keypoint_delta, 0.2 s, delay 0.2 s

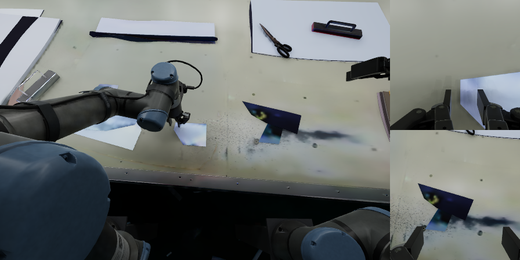R 396 347 299, 3 88 47, 100 -3 0, 88. L -91 730 376, 0 100 -1, 98 0 -18, 32. Camera 757, -1 90 43, 100 1 0

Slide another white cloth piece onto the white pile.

L499503500495500501504500500
